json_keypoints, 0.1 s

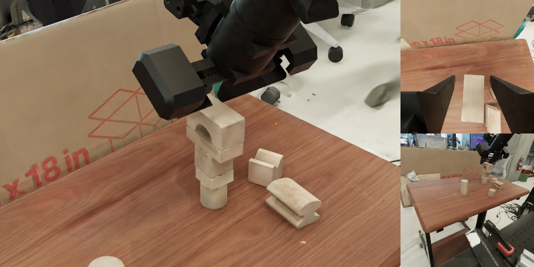R 550 -71 118, 55 0 -84, -5 -100 -4, 54. Camera 112 319 457, 63 -56 -54, -66 -75 0
{"arm": {"points": [484.1, -71.5, 218.2, 551.9, -34.0, 119.3, 548.2, -108.2, 116.6]}}

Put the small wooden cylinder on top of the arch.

{"arm": {"points": [482.7, -71.4, 221.6, 550.7, -34.1, 122.9, 546.9, -108.0, 120.2]}}
